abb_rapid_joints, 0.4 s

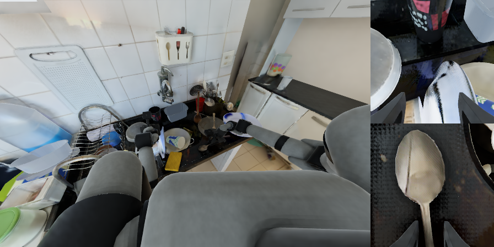R joints -20 43 -40 -98 -15 3 -70, 448 -88 16, -17 50 -85, 95 31 0, 22. L joints 26 3 11 -145 -4 64 -8, 503 276 127, 81 12 -57, 15 -99 1, 45. Torso joints 709. Base. Camera 62 59 609, 70 2 -72, -1 -100 -4
T_ROB_R: MoveAbsJ [-19.8,43.0,-39.6,-97.9,-14.7,3.3,-70.3], vmax, fine, tool0;
T_ROB_R: g_MoveTo 21.6;
T_ROB_L: MoveAbsJ [25.9,2.9,10.8,-145.0,-3.5,63.9,-7.9], vmax, fine, tool0;
T_ROB_L: g_MoveTo 45.3;
Set_torso [709.3];
Set_base [0.0,0.0,0.0];

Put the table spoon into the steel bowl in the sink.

T_ROB_R: MoveAbsJ [-19.4,42.3,-39.5,-96.5,-15.0,1.9,-70.2], vmax, fine, tool0;
T_ROB_R: g_MoveTo 20.9;
T_ROB_L: g_MoveTo 45.9;
